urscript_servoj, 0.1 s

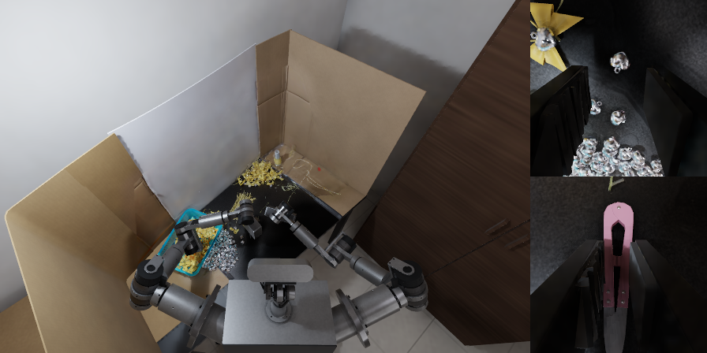R joints 164 -109 -99 -47 -21 88 63, 489 -53 8, 50 -19 -84, -34 -94 0, 15. L joints 17 86 -38 -82 -54 104 -33, 365 120 46, 0 0 -100, -76 -65 0, 33. Camera -163 24 1342, 55 2 -83, 1 -100 -1
servoj([2.8690, -1.9034, -1.7267, -0.8155, -0.3612, 1.5351, 1.1044]) # right
rq_move(200) # right
servoj([0.3053, 1.5097, -0.6639, -1.4330, -0.9367, 1.8122, -0.5694]) # left
rq_move(137) # left

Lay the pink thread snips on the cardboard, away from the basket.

servoj([2.8678, -1.9036, -1.7274, -0.8171, -0.3618, 1.5348, 1.1045]) # right
rq_move(255) # right
servoj([0.2956, 1.5153, -0.6646, -1.4176, -0.9370, 1.8082, -0.5684]) # left
rq_move(136) # left
